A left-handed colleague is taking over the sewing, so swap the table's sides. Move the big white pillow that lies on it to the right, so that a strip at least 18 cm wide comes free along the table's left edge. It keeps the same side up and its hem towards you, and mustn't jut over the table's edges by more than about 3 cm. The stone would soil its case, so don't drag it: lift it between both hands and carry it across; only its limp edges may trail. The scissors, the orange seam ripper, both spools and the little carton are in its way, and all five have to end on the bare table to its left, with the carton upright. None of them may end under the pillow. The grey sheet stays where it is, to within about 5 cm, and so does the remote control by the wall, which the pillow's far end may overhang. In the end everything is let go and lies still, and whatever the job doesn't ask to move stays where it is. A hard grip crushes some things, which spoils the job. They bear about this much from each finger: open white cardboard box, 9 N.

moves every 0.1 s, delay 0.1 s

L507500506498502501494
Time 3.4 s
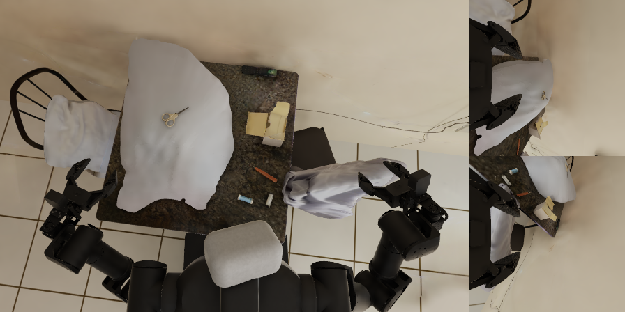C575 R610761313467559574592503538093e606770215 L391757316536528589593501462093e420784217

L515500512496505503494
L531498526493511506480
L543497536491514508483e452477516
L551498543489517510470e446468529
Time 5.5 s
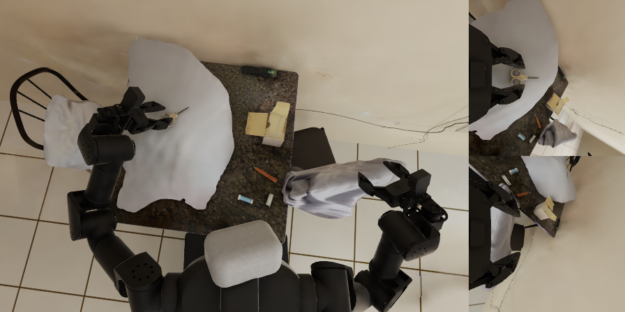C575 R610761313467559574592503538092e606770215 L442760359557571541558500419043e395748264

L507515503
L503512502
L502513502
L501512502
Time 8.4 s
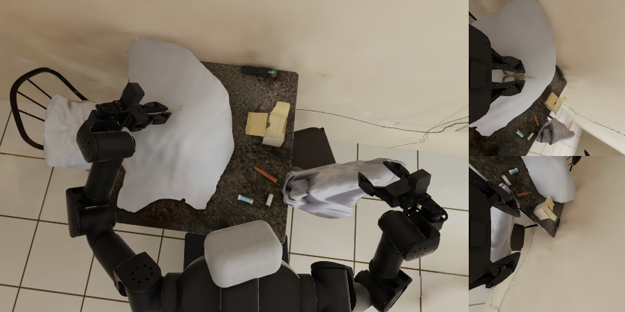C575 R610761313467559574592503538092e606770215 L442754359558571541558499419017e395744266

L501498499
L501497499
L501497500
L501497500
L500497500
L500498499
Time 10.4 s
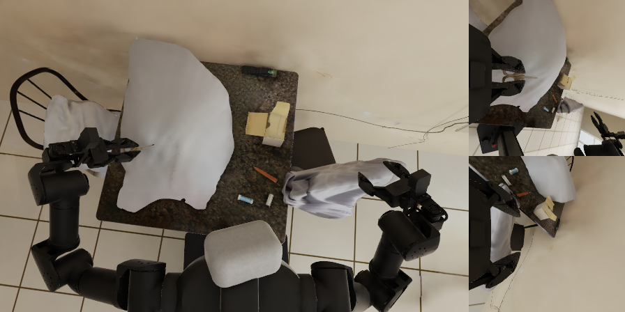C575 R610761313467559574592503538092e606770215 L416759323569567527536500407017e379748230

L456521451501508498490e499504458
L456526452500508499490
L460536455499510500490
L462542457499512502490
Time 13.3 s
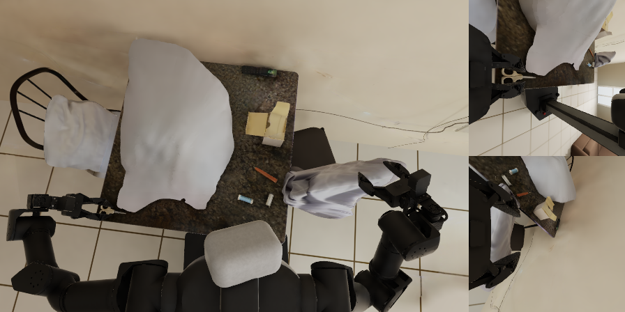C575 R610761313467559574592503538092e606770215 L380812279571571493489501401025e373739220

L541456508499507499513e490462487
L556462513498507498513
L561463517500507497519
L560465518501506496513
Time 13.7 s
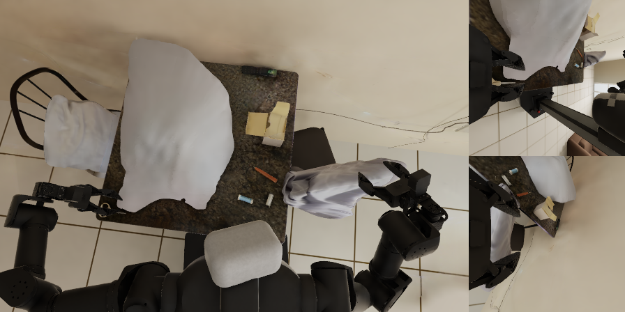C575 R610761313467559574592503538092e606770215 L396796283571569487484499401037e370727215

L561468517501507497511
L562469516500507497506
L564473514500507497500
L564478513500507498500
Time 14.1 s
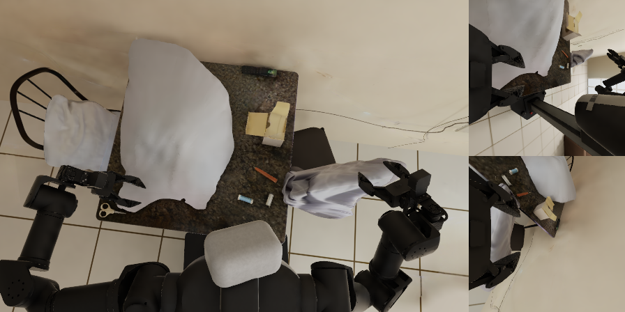C575 R610761313467559574592503538092e606770215 L421784290574565482477500403049e369723219

L566485510500508499500
L567490507500508500500
L568497505499508501500
L568502504499508501500
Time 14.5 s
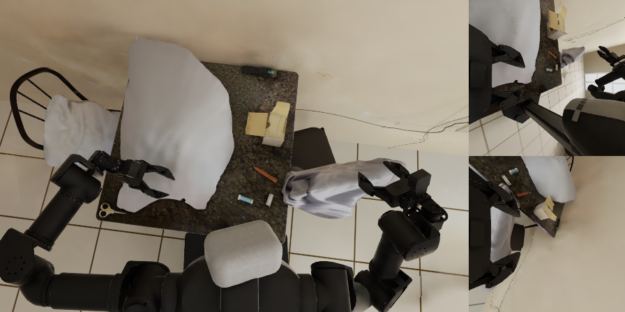C575 R610761313467559574592503538092e606770215 L448778296574564477469501405050e371713234

L566509505499508502500
L565514508499508502500
L563518513500508502500
L562523518501507503500
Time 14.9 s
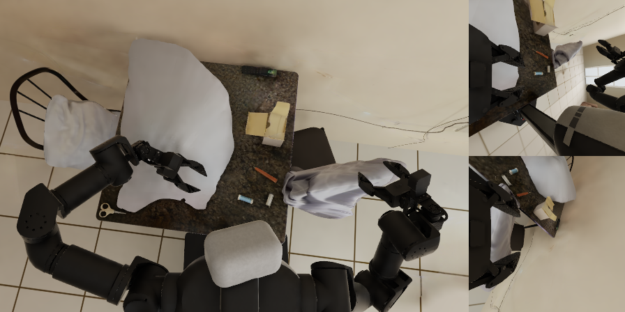C575 R610761313467559574592503538092e606770215 L475781301570565470460500408050e381703258

L560527521501506503500
L559529522501506503500
L557530523501506502500
L558530524502506502500
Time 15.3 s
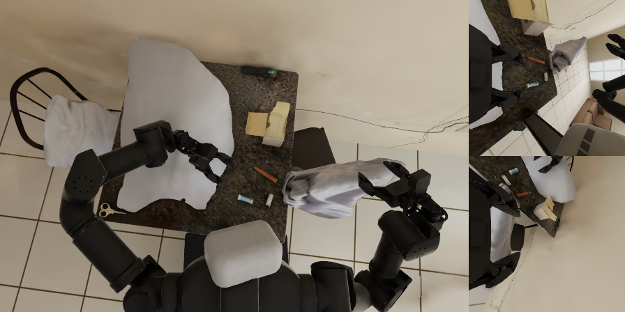C575 R610761313467559574592503538092e606770215 L498792310565568466453500412050e402704280

L555529523501505502500
L554527521501505502500e557533521
L539520515501503501500e542528512
L529512510500502500500
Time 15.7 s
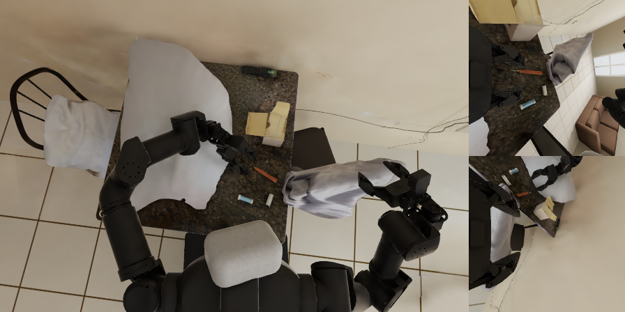C575 R610761313467559574592503538092e606770215 L518803319560571463447500415050e424714291

L513505506
L506501501
hold
hold
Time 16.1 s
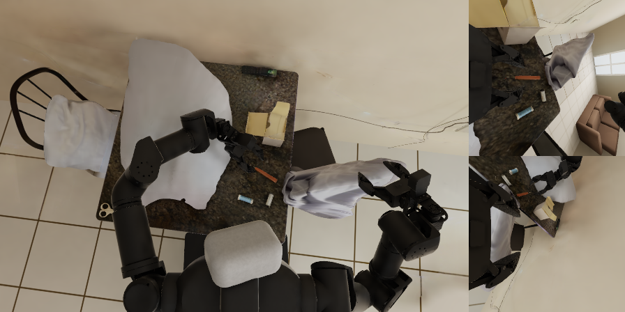C575 R610761313467559574592503538092e606770215 L523805321559571462446500416050e431718293

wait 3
L505505496
L509510493
L514517489
L516521488
L511519490
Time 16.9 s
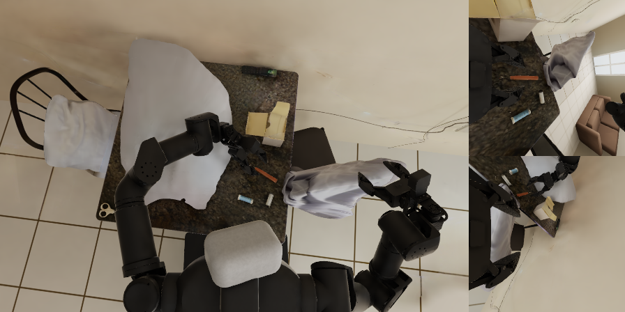C575 R610761313467559574592503538092e606770215 L528809319560570462446500416050e433721293

L505515495
L502514499e500514498
L502514498e500516497
L504510498
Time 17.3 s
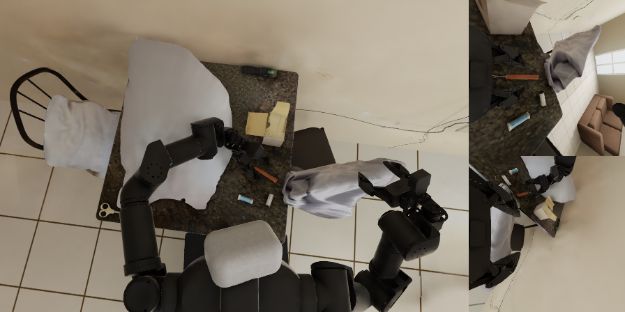C575 R610761313467559574592503538092e606770215 L530816316559571462446500416050e435725293

L502509499
L502506499
L501503499
hold
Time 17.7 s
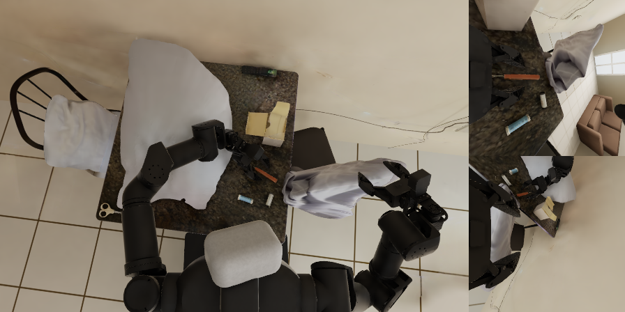C575 R610761313467559574592503538092e606770215 L530819316560571462446500416050e436729292

hold
L500502500
L500504500
L500504500
L500504500
L500500500
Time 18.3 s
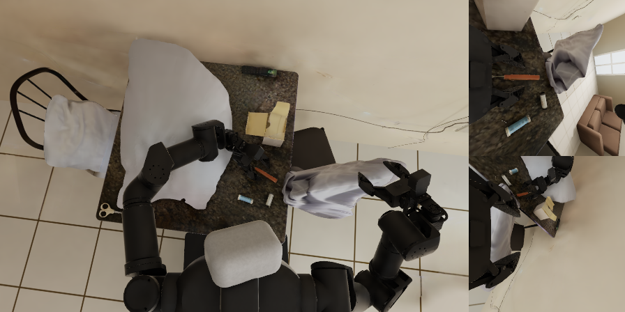C575 R610761313467559574592503538092e606770215 L531819316560570462446500416050e436729292

hold
hold
hold
hold
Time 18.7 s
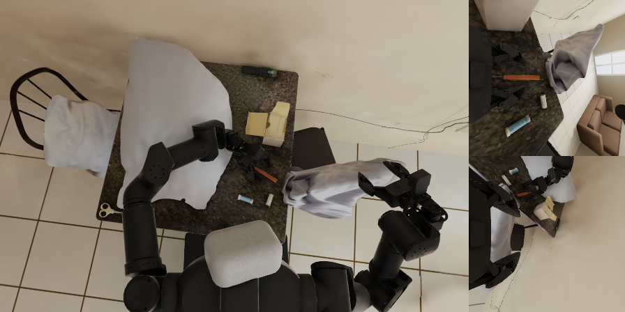C575 R610761313467559574592503538092e606770215 L531819316560571462446500416051e436729292

hold
L499500500500500500488
L499500499500500500488
L499500500500500500460
L499501500500500500460
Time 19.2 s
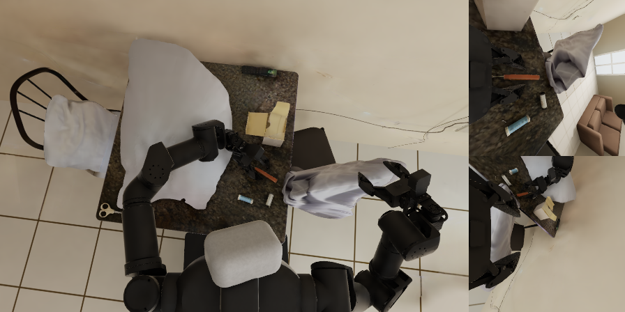C575 R610761313467559574592503538092e606770215 L531819316560570462446500416038e436729292

L499501500500500500468
L499502501500500500487
L499502500500500500487
L499502500500500501487
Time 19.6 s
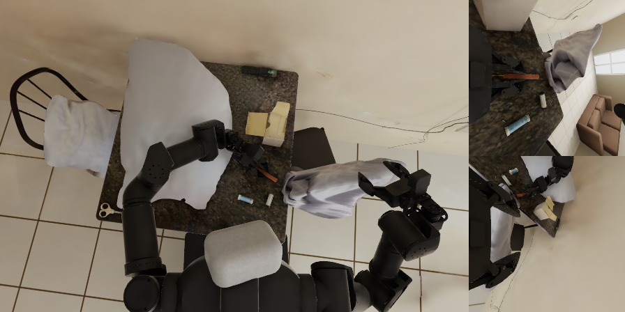C575 R610761313467559574592503538092e606770215 L531818316560570461446500416015e436729292

L497494501
L495486502
L494469504
L494458505e480480500
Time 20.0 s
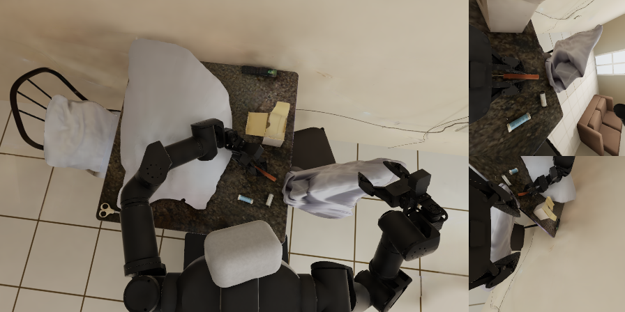C575 R610761313467559574592503538092e606770215 L529815316559571462446499416015e434726292

L496461505e482484499
L500469503
L501484500
L501492500
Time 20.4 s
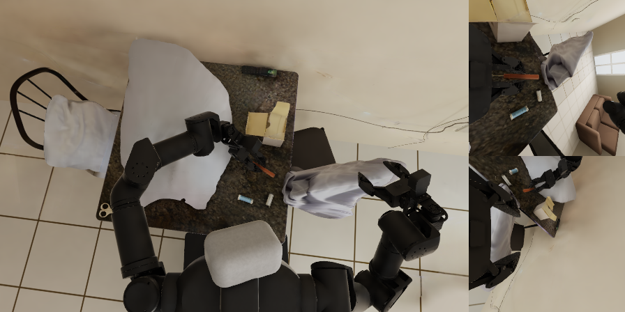C575 R610761313467559574592503538092e606770215 L527803318559571462446500416015e429721292

L501497498
L502497499
L502497499
L502497499
L502497499
L501498499
hold
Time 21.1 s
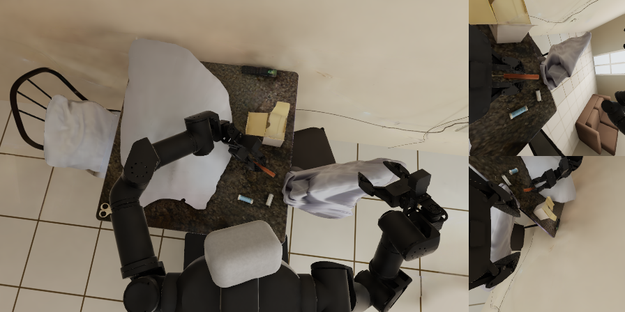C575 R610761313467559574592503538092e606770215 L527802318559571462446500416015e428720292

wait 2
L492498497500497499490
L485497493500495499490
L467497485500490499490
L454496477499486499490
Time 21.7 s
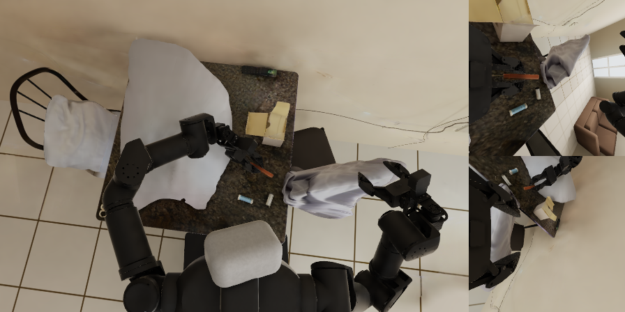C575 R610761313467559574592503538092e606770215 L523801316563570465451501413015e420718289

L442494471498483499490
L441493469499483499490
L441493468499482499490
L441493469499482499490
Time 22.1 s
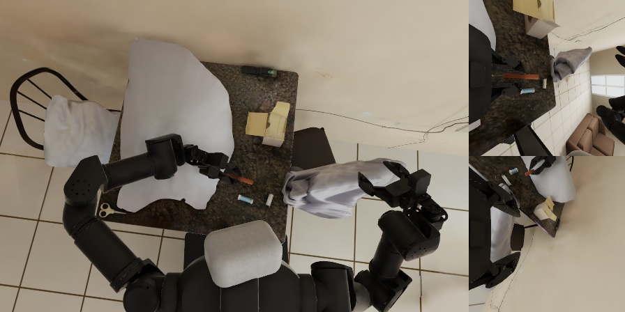C575 R610761313467559574592503538092e606770215 L501798306570568481473501404015e394713274

L440493471499482498490
L439494475499481498490
L438496479499479498490
L439497480499479499490
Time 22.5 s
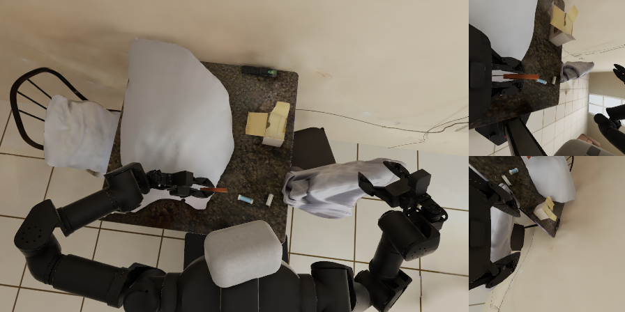C575 R610761313467559574592503538092e606770215 L476796296574567500499501400015e373715241

L438498484499478499490
L437498488500477499490
L435499491500477499490
L435500490500478500490
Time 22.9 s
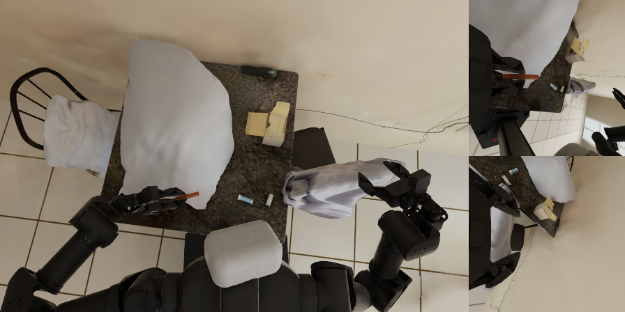C575 R610761313467559574592503538092e606770215 L451795290571567522529500404015e372723202

L433502493500477500490
L432502496499477500490
L430503500499476501490e526511462
L430503503499476501490e524516471
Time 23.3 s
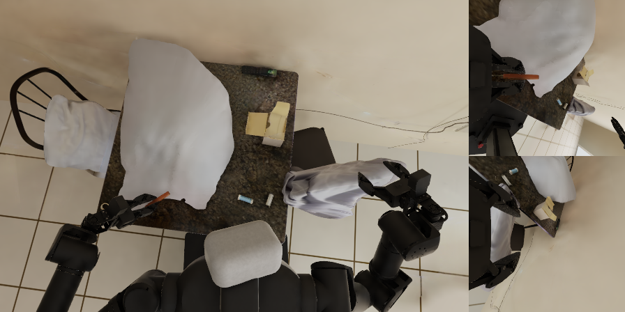C575 R610761313467559574592503538092e606770215 L424795287561567542557499418015e381725179

L432502508499475501490
L431502511499475501490
L433503514499475502490
L433506517499475502490
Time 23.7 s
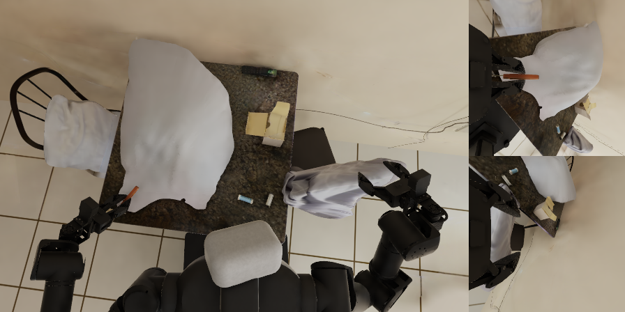C575 R610761313467559574592503538092e606770215 L397796290542568560582499443015e387730172

L449513532499478501490e493527522
L462520546498479501490e486533538
L483530546499486500490
L491538537499491500490
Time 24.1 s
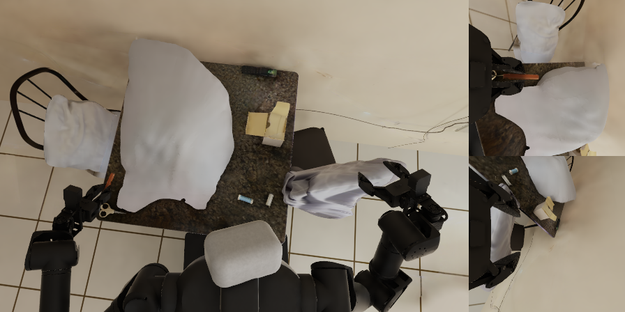C575 R610761313467559574592503538092e606770215 L377802304520570568596500472015e385739180

L498539517499495499490
L502532504
L501526498
L500520498
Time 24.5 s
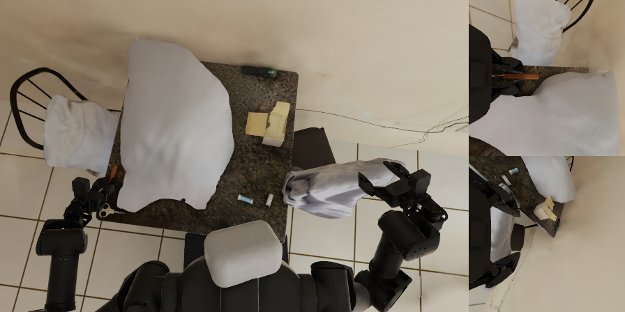C575 R610761313467559574592503538092e606770215 L376815312516570570597500478015e383744188

L499511499499500500514
L499506498499500500510
L499502499499500500508
L499502499
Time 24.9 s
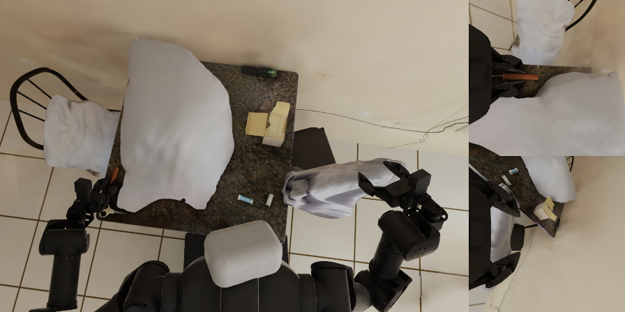C575 R610761313467559574592503538092e606770215 L376818311516570569597499478023e383745188

L499502499e502504500
L499502499e503504499
hold
hold
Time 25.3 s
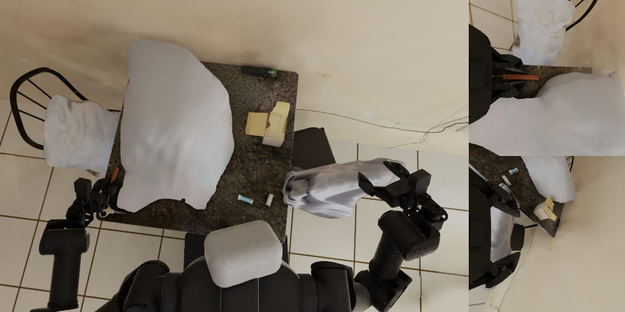C575 R610761313467559574592503538092e606770215 L375818311516570569598499478023e383746188

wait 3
L500492499
L501482499
L505462497501503500500
L510449493502505501500
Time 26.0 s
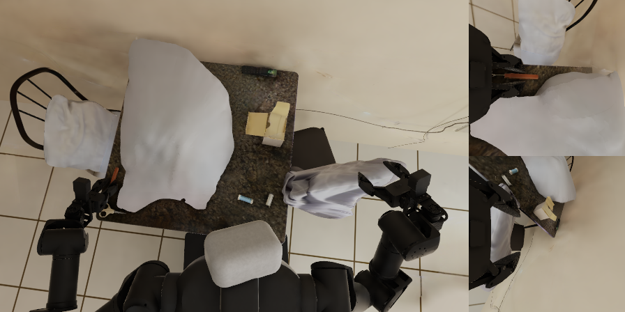C575 R610761313467559574592503538092e606770215 L376814310517571568597498477023e383744187

L525454479503517501500
L540465466503528500500
L548480463502529500507e509484475
L554486468503528500507e508491483
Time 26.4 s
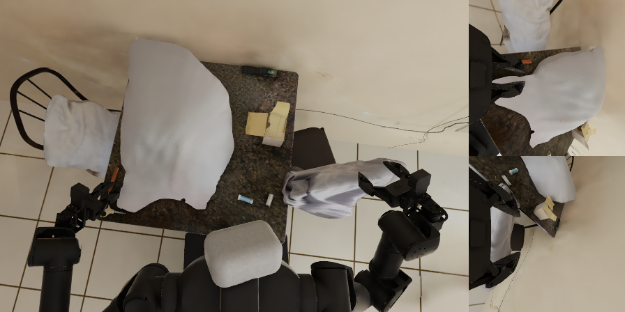C575 R610761313467559574592503538092e606770215 L390798300537569562587499450024e384737180

L561493478503526499521
L565499484501524498518
L569502488501524498517
L569502490502524498509e490505518
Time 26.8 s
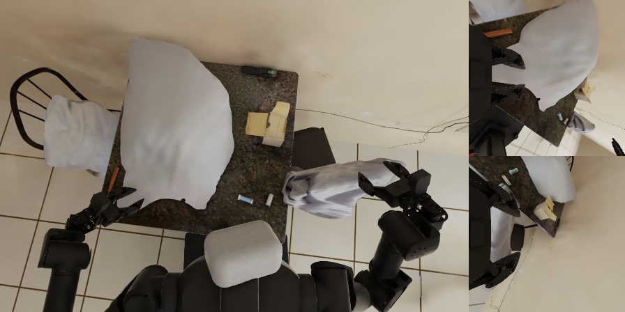C575 R610761313467559574592503538092e606770215 L414796292558566547563500422043e384735178

L569503492501522498518e488507524
L570501496501519498515
L570501498500518500526
L570502498500519500519
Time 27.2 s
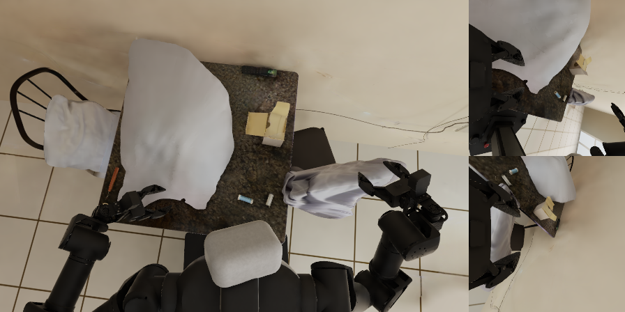C575 R610761313467559574592503538092e606770215 L442797290571565529538500408062e378735190

L570502499500519500517
L568504499500518500509e481472587
L556504496500517501500e489435603
L536507498499511503500
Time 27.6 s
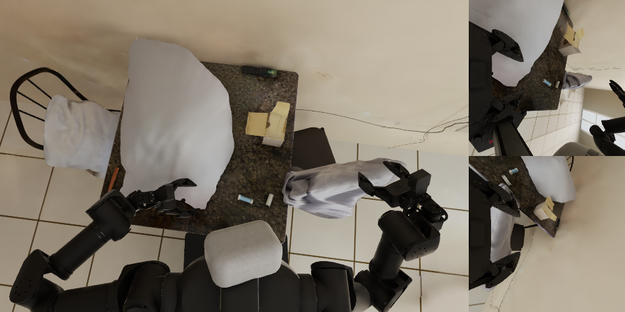C575 R610761313467559574592503538092e606770215 L470797290577563512515500401082e371726220

L540512499499512505500
L556513499500515504500
L567511499501518504500
L568510500500517504500
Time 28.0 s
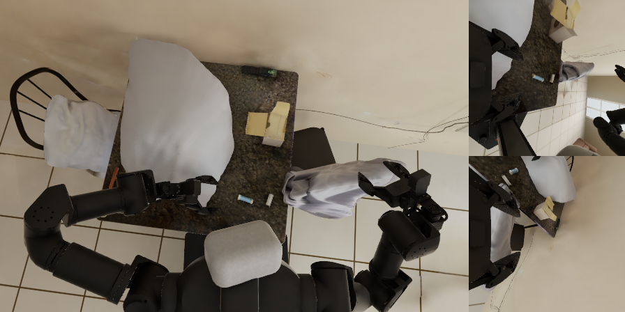C575 R610761313467559574592503538092e606770215 L489801291575567499498500400082e382703260

L569508502501516503500
L566507504501515502500
L563507504501514502500
L546504503501510501500e542512523
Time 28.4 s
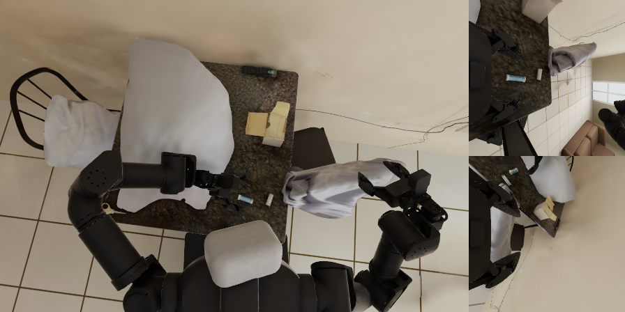C575 R610761313467559574592503538092e606770215 L515805292569570483477499403082e407702283

L532502501501507500500e527511513
L515501502500503500500
L507499501
L502498501
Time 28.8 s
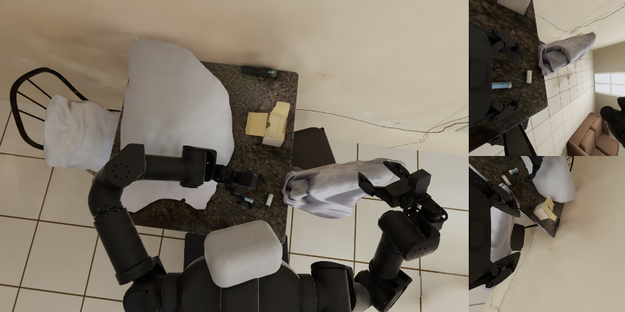C575 R610761313467559574592503538092e606770215 L526806292567571478468500405082e418705289

L502498500
L502498500
L502499500
hold
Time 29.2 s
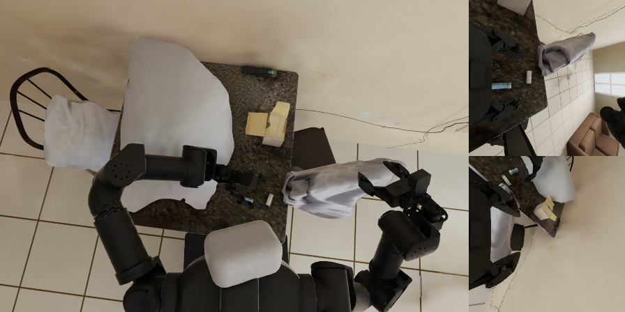C575 R610761313467559574592503538092e606770215 L526806293567571478468500405082e418705289

hold
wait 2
L506505497
L511510495
L516516492
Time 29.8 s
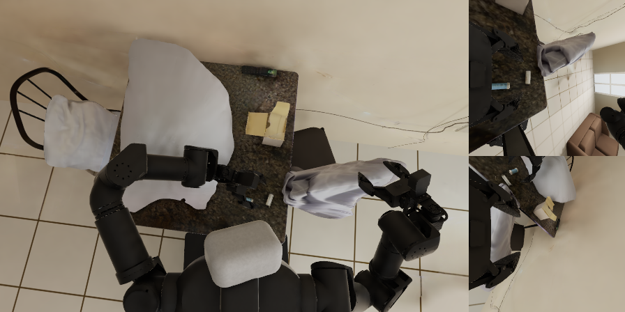C575 R610761313467559574592503538092e606770215 L528807292567571477468500405082e420706290

L518519492
L514518493
L508516496
L504514500
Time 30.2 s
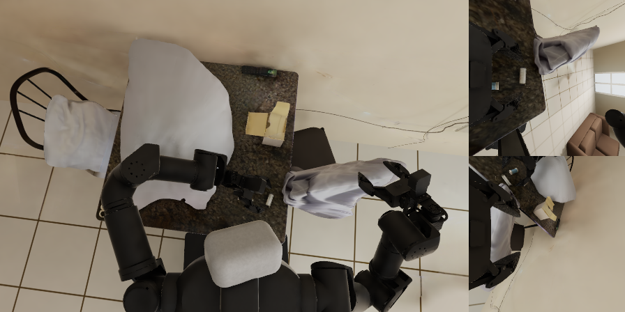C575 R610761313467559574592503538092e606770215 L534814289567571477468499405082e425711292

L503513499e501515500
L501509500501500500460e498511499
L501502500500500499460
L500499502500500499460
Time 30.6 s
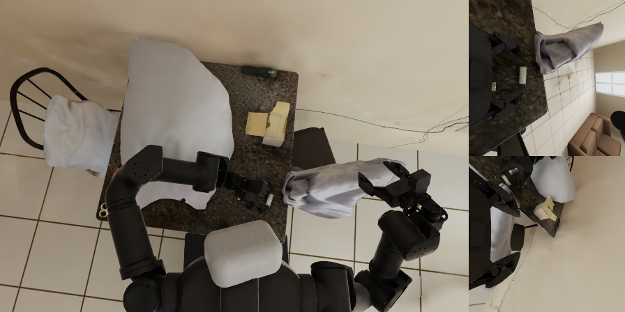C575 R610761313467559574592503538092e606770215 L535818289567571477468500405068e426716292

L499500502500500500460
L499501501500500500460
L500500501500500500460
L500500500500500500460
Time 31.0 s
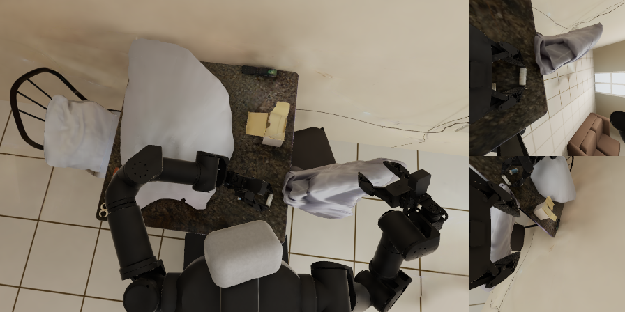C575 R610761313467559574592503538092e606770215 L535818289567571477468500405058e426716292

L498493501
L496485501
L494471502
L492461502
